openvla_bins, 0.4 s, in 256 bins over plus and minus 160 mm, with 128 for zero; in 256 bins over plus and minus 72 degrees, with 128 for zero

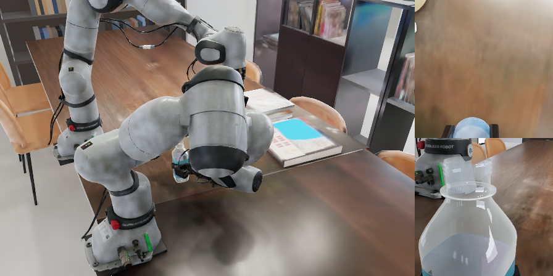R -104 90 1307, -73 -13 67, 66 -39 65, 59. L 100 -68 1380, 2 86 50, 81 -31 49, 30. Camera 838, 0 -85 -52

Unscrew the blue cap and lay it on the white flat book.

128 128 128 128 128 128 57 164 126 158 128 128 128 1
